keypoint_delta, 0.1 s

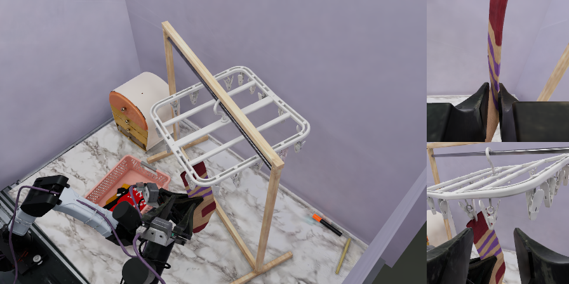R -73 900 569, 36 -42 83, 92 0 -40, 49. L -42 1050 686, 77 -42 47, 36 -32 -88, 12. Camera 1371, 0 76 65, 100 0 0

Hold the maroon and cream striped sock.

R500500500496500502504500498 L513517492499509508508502488
